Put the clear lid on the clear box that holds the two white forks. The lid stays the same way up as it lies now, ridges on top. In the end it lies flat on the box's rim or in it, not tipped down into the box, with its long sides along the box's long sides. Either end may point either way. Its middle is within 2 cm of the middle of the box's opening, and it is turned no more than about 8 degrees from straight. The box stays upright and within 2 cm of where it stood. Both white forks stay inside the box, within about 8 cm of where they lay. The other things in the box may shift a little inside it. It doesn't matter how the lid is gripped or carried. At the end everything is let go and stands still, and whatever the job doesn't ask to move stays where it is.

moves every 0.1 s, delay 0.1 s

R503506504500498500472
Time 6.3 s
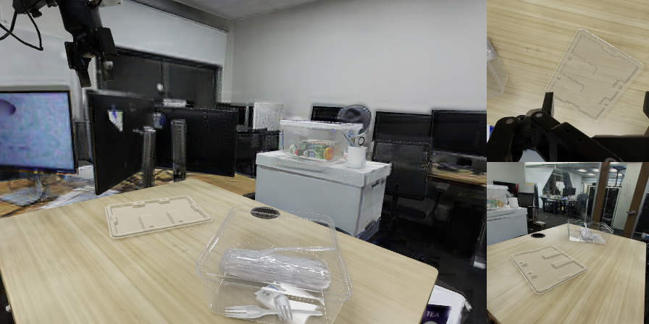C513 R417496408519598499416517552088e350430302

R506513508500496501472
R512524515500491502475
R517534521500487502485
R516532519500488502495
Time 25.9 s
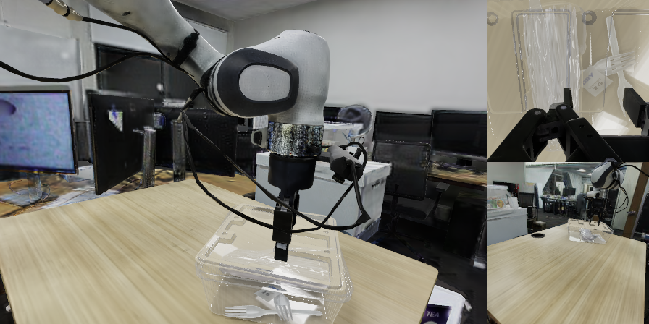C513 R521562358499600499474499404055e413453328

R501498502
R501498502
R501498501
R502498500
R502498499
R502491498500500499505
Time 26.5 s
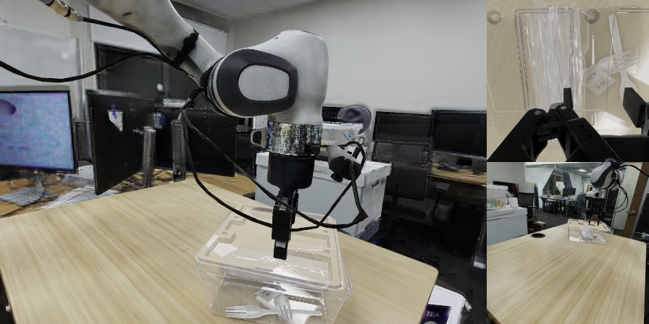C513 R521562359499600499473499404055e413453328

R501484498500500499505
R501470498500500500533
R499457499500500500529
R497442498500500501527
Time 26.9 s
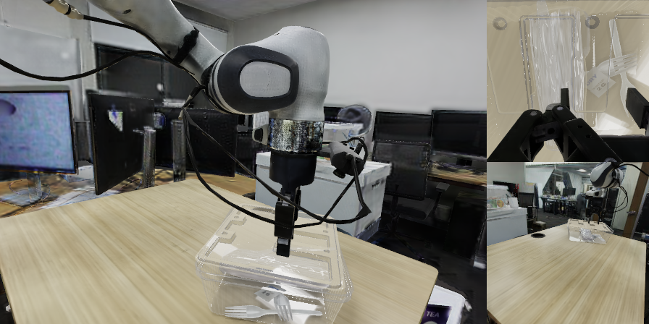C513 R522560360500600500473500404065e413452328

R494433497500500501519
R493434497500500501510
R493439496
R492453496
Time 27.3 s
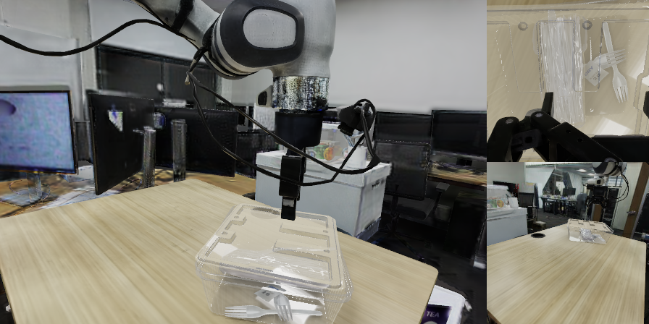C513 R523543360501600501473501404088e409449327

R493464496
R494479496
R494488496
R494493496
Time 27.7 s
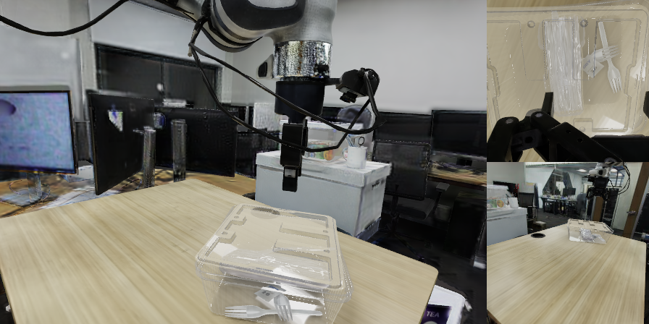C513 R522533360502600501473501404088e407447326

R494494496
R495494496
R495494496
R496494496
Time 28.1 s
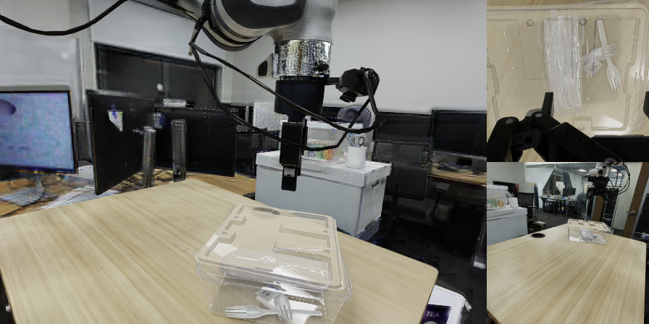C513 R522533360501600501473501404088e407447326

R497495497
R498496498
R498498499
hold
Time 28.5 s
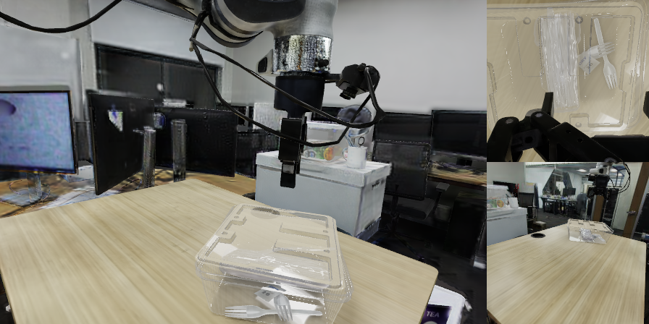C513 R521532359500600500473500404088e407446326

hold
hold
hold
hold
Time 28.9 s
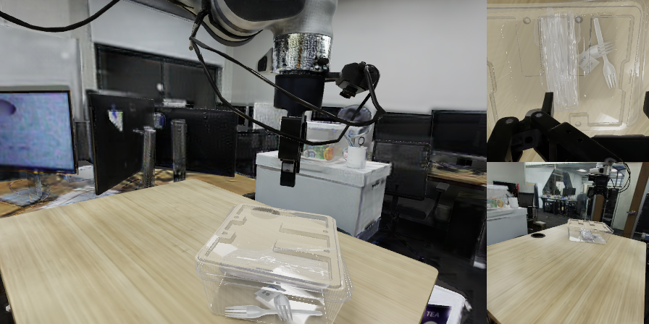C513 R521531359500600500473500404088e406446326

hold
hold
hold
hold
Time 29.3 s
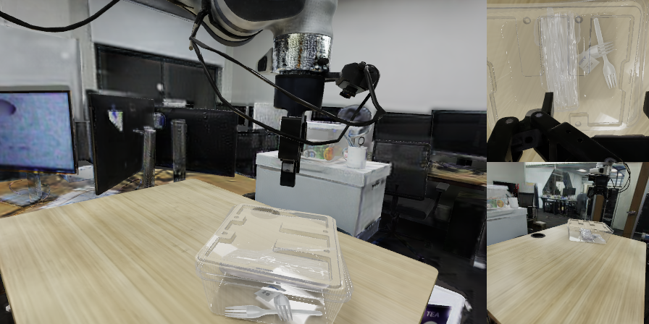C513 R521531359500600500473500404088e406446326

hold
hold
hold
hold
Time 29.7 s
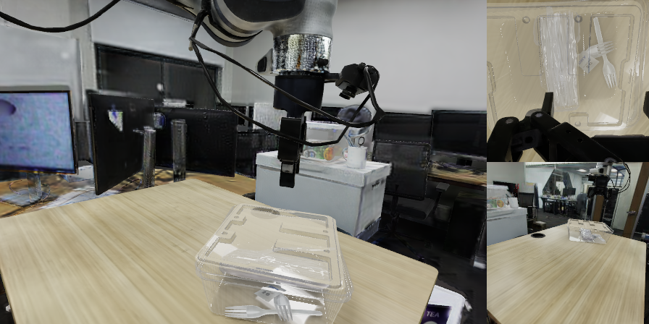C513 R521532359500600500473500404088e406446326

done
